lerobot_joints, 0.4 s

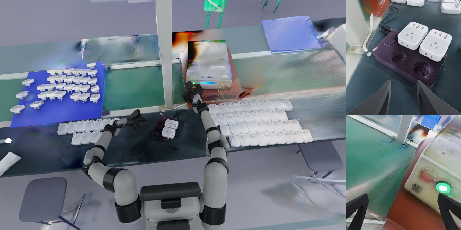R joints -37 11 -15 -58 7 14 -14, 739 -161 185, 88 27 -38, 39 -88 28, 89. L joints -40 40 -46 -65 33 -10 -60, 544 140 117, 18 -85 -50, -98 -21 0, 34. Camera -138 -11 1255, 54 -2 -84, -7 -100 -2
{"right_j1.pos": -36.8, "right_j2.pos": 11.2, "right_j3.pos": -15.5, "right_j4.pos": -58.1, "right_j5.pos": 7.0, "right_j6.pos": 14.3, "right_j7.pos": -14.1, "right_grip.pos": 99, "left_j1.pos": -40.0, "left_j2.pos": 39.8, "left_j3.pos": -45.9, "left_j4.pos": -64.9, "left_j5.pos": 32.9, "left_j6.pos": -10.2, "left_j7.pos": -60.1, "left_grip.pos": 38}

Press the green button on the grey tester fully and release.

{"right_j1.pos": -35.3, "right_j2.pos": 10.9, "right_j3.pos": -14.1, "right_j4.pos": -59.8, "right_j5.pos": 5.3, "right_j6.pos": 15.8, "right_j7.pos": -14.9, "right_grip.pos": 100, "left_j1.pos": -40.0, "left_j2.pos": 39.8, "left_j3.pos": -45.9, "left_j4.pos": -64.9, "left_j5.pos": 32.9, "left_j6.pos": -10.2, "left_j7.pos": -60.1, "left_grip.pos": 38}
